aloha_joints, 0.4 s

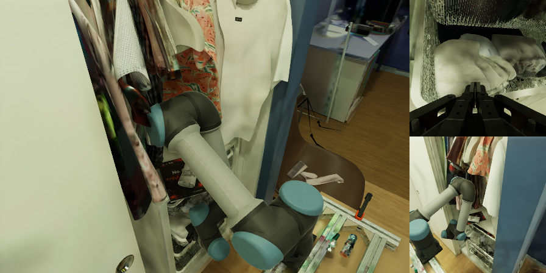R joints -189 -21 134 -73 -257 174, 376 22 -245, 71 -33 -62, -25 -94 22, 1. Camera -105 535 846, 49 -60 -63, -77 -64 0
[-3.296, -0.373, 2.333, -1.266, -4.490, 3.038, 0.02]

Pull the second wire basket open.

[-3.206, -0.429, 2.366, -0.970, -4.383, 3.090, 0.00]
